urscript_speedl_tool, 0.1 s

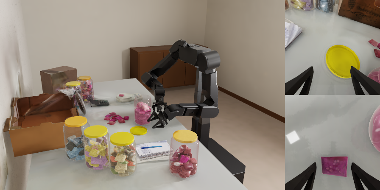R 126 784 1722, -1 90 -44, -100 0 1, 64. L 57 743 1498, -85 42 -31, -44 -25 86, 67. Camera 809, 0 34 94, 100 0 0

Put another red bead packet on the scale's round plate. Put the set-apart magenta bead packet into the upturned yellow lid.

speedl(in_tool([-0.092, 0.167, -0.198, -0.10, 0.14, 0.12]), a=5) # right
rq_move(66) # right
speedl(in_tool([-0.118, 0.060, -0.243, -0.22, -0.53, 0.48]), a=5) # left
rq_move(85) # left
